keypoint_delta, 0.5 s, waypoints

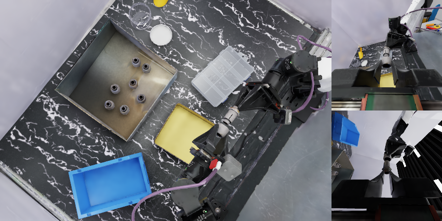R 200 727 106, -61 -10 -78, 42 -88 -22, 18. L 141 704 41, 62 5 78, 76 24 -61, 32. Camera 1027, 0 99 14, 100 0 0

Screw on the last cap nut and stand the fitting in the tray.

R485497500520482487508516494 L500501500476492519524508480
